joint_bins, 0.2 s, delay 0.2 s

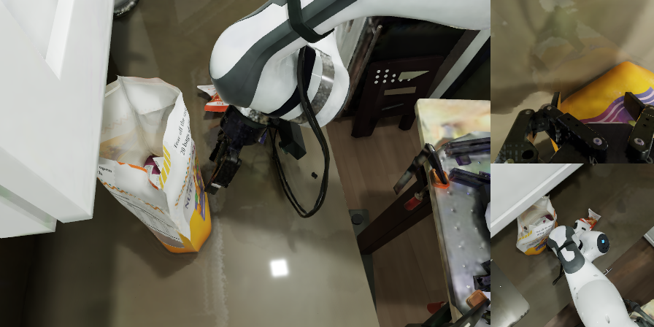R joints -6 24 -2 -123 79 152 -75, 619 -40 44, 45 39 -80, -6 91 41, 88. Camera 533 227 630, 3 -45 -89, -100 -7 0

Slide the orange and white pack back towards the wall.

129 131 128 133 127 129 133 255
